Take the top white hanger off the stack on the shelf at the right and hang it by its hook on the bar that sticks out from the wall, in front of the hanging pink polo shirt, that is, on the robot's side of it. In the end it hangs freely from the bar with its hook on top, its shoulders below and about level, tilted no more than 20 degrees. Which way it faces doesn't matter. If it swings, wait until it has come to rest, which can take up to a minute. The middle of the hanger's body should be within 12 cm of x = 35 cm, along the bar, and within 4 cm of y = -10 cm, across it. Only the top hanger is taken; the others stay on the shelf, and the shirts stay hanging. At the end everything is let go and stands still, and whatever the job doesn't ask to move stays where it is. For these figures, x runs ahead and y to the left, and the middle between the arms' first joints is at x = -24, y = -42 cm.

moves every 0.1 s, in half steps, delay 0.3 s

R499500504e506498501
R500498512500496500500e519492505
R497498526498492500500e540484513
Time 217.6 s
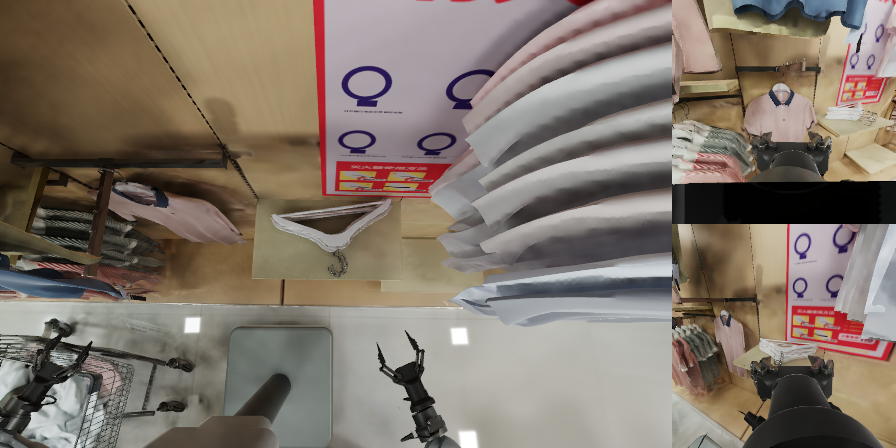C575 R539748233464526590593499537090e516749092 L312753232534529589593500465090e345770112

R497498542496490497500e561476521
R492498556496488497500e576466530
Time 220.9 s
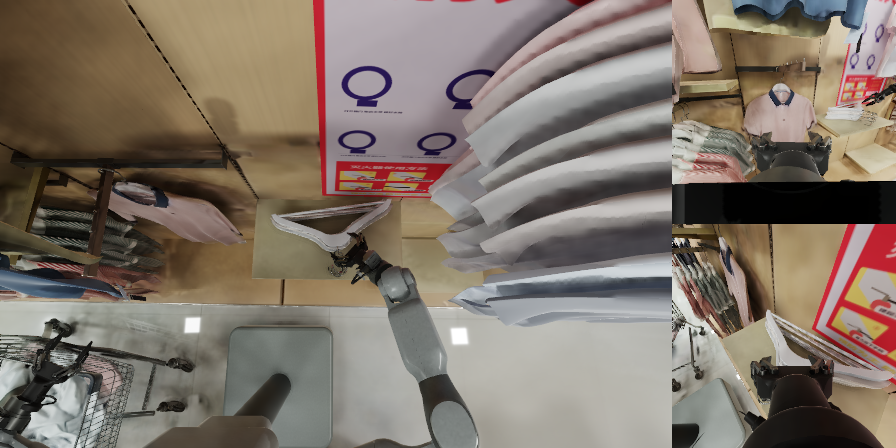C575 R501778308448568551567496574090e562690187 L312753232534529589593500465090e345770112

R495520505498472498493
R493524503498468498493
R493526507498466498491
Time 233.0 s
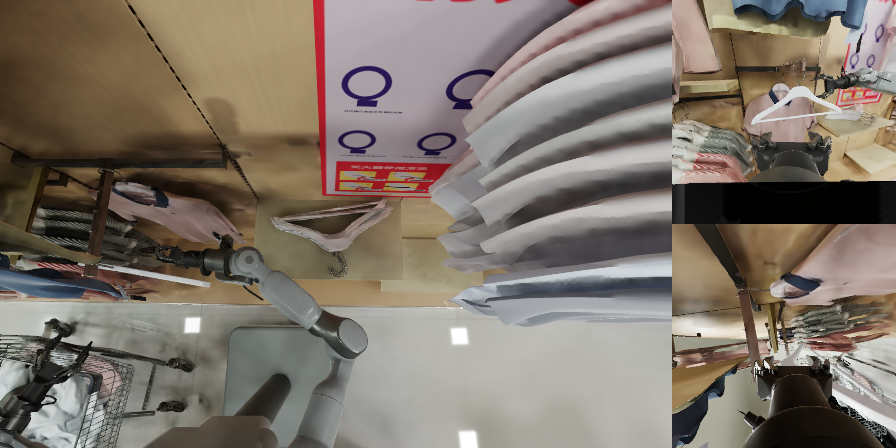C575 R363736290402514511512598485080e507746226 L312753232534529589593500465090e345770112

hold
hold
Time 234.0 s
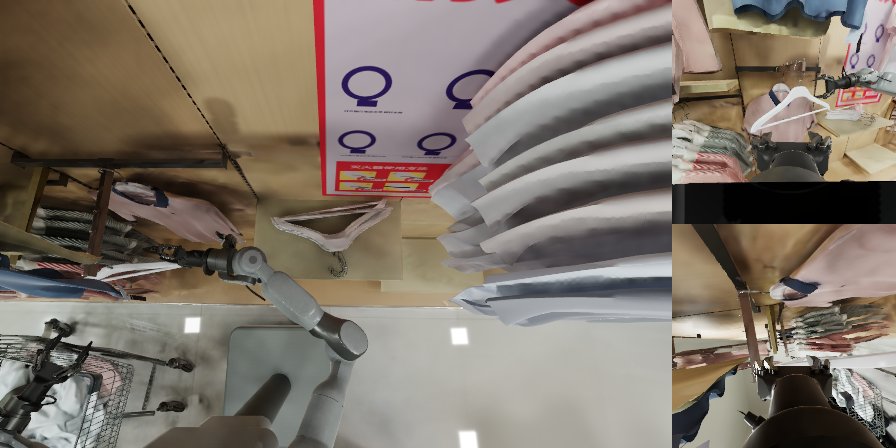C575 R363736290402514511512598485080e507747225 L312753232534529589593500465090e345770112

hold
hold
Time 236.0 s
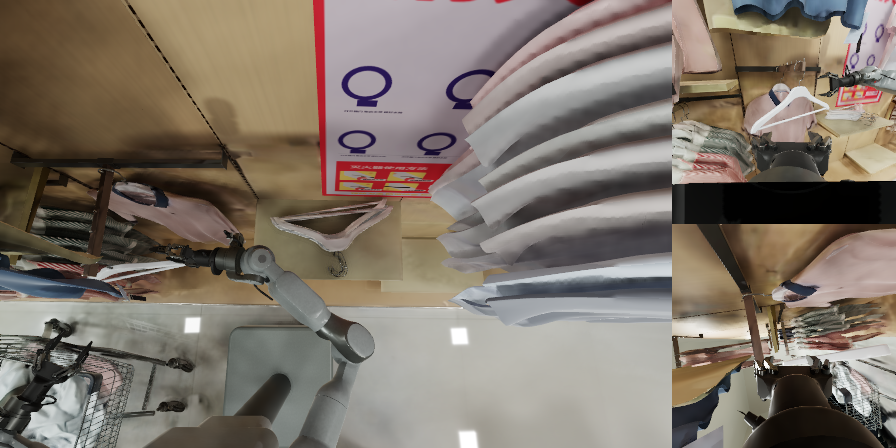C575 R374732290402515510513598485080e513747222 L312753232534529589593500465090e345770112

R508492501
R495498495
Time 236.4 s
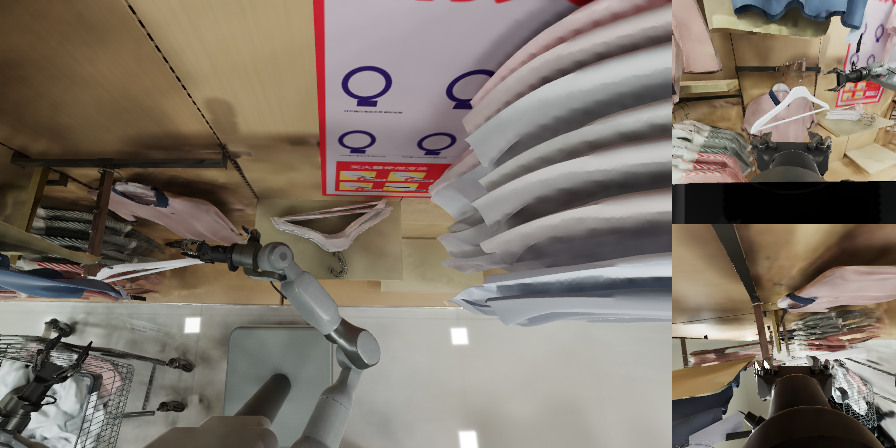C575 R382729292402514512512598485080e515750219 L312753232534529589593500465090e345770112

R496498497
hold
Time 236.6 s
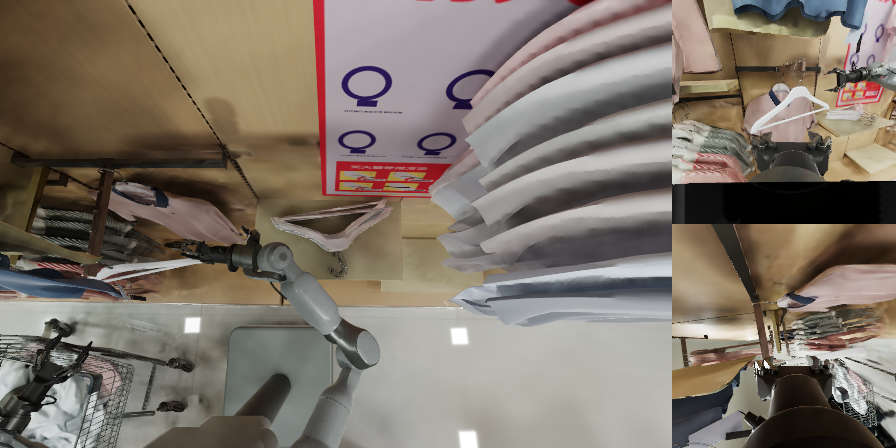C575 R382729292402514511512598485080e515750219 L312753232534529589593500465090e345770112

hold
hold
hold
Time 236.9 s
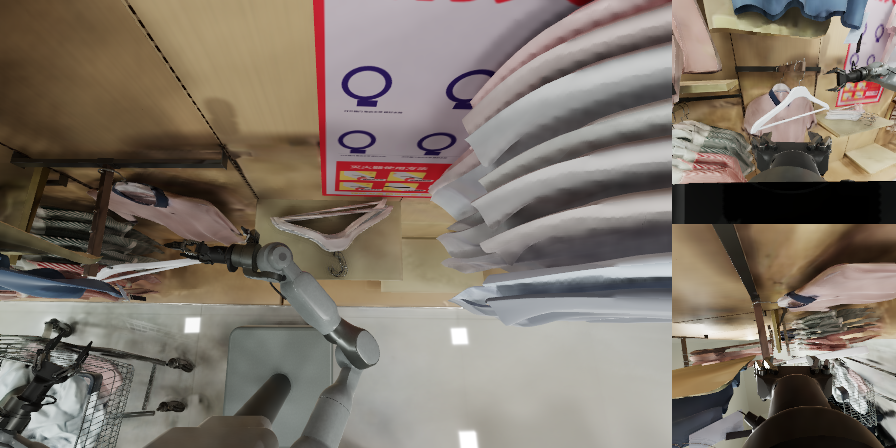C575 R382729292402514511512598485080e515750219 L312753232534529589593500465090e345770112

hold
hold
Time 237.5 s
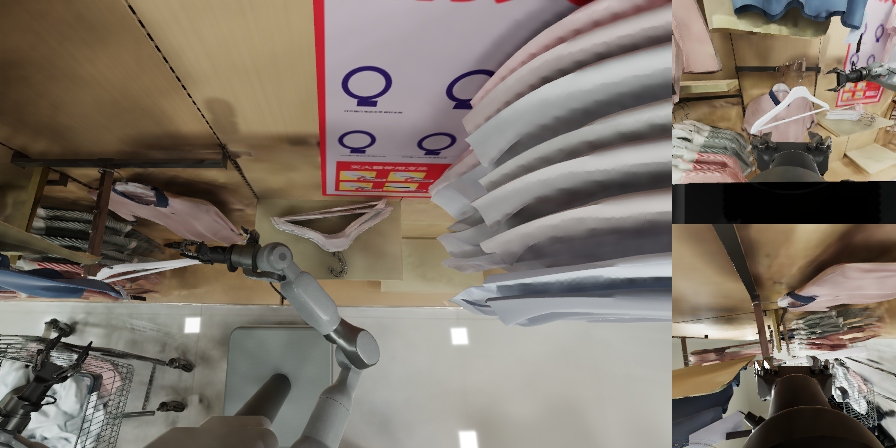C575 R382729292402514511512598485080e515750219 L312753232534529589593500465090e345770112

hold
hold
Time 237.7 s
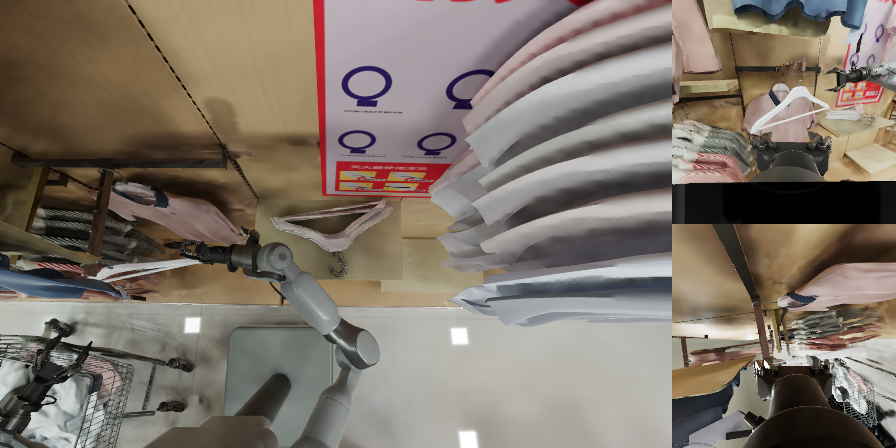C575 R382729292402514511512598485080e515750219 L312753232534529589593500465090e345770112

hold
hold
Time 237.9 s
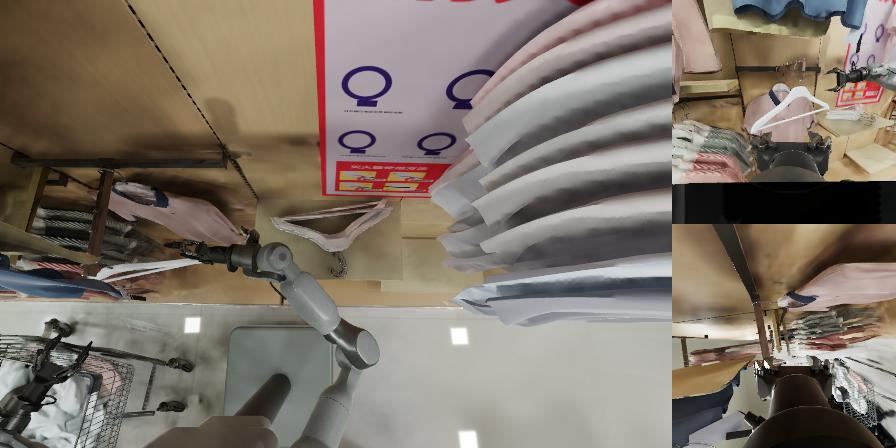C575 R382729292402514511512598485080e515750219 L312753232534529589593500465090e345770112

done
